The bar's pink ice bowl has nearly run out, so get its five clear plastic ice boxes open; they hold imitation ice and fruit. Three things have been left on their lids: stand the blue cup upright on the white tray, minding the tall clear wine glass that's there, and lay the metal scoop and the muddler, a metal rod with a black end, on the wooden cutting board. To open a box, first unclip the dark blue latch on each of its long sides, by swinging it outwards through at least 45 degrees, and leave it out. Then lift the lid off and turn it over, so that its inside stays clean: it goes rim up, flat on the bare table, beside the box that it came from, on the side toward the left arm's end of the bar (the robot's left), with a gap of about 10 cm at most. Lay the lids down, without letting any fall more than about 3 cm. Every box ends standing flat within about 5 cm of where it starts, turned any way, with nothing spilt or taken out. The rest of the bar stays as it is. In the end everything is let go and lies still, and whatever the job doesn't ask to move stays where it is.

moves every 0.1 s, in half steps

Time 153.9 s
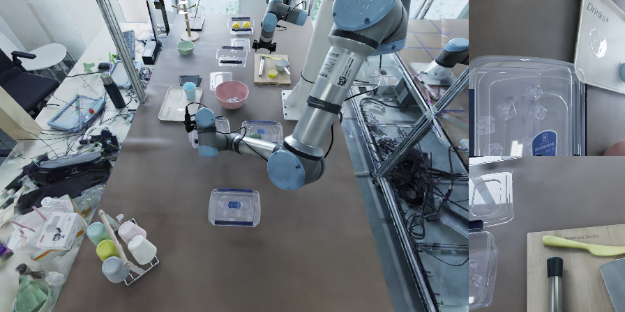C553 R547721621500586551599509485088 L465728467494579561492439579032

L503502457
L503502457
L504504461
L504506461
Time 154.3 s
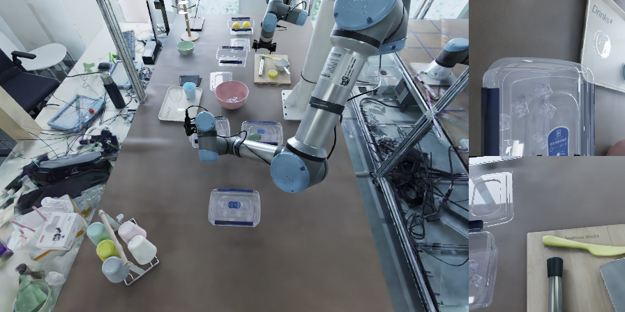C553 R547721621500586551599509485088 L465728462494579561492439578032

L502508466
L503508470
L501506474
L501506476
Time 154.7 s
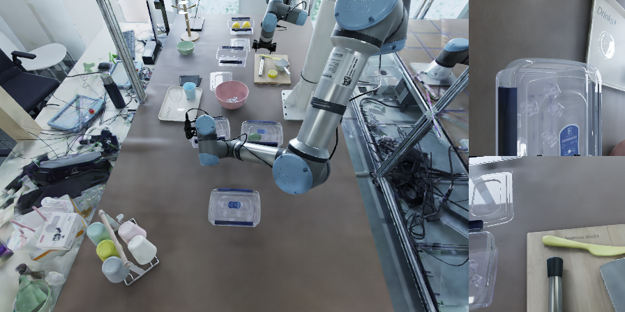C553 R547721621500586551599509485088 L466729458494579561492439578032

L502504478
L502502478
L502502480
L502502480
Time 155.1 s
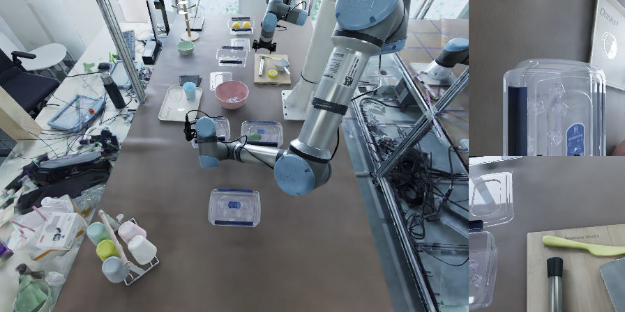C553 R547721621500586551599509485088 L466729456494579561492439578032

L502502480
L502502480
L502502480
L502502480
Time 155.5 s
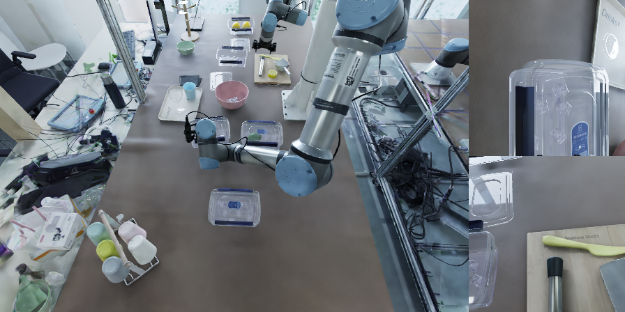C553 R547721621500586551599509485088 L466729454494579561492439578032

L502506480
L502508480
L502510480
L500512482
